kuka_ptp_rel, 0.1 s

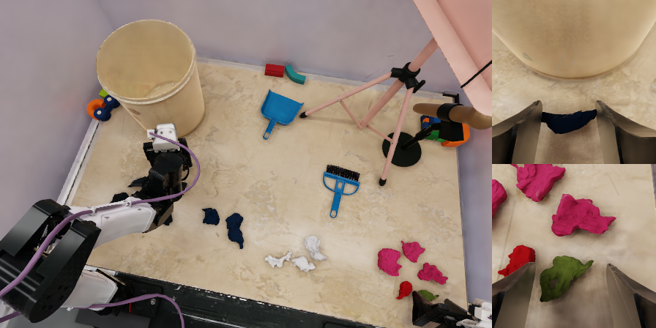R joints -88 74 22 -33 -61 -83, 134 -457 32, 86 -3 -50, -4 -100 -1, 70. L joints -18 100 31 44 -38 -10, 397 278 48, 86 36 -36, 35 -93 -8, 52. Camera 147 10 755, 32 6 -94, 19 -98 0

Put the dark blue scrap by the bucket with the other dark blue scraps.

R: GRIP(70.3)
L: PTP_REL {A1 0.04, A2 0.05, A3 -0.11, A4 0.15, A5 0.05, A6 0.06}
L: GRIP(48.3)
